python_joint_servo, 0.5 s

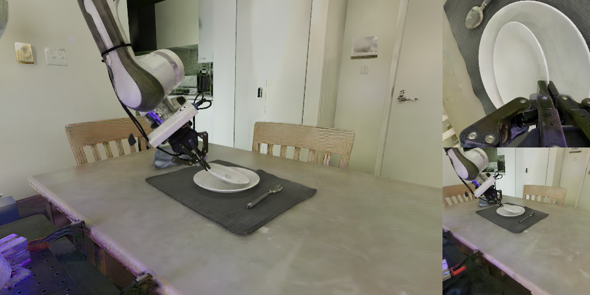R joints 48 26 -37 -135 -88 165 48, 530 59 68, 47 -39 -79, -63 48 -61, 5. Camera 30 -423 296, 74 63 -24, 65 -76 0
arm.servo_j([0.833, 0.458, -0.645, -2.362, -1.543, 2.880, 0.846])
arm.gripper.move(0.005)

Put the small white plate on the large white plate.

arm.servo_j([0.830, 0.521, -0.627, -2.330, -1.596, 2.895, 0.960])
arm.gripper.move(0.000)
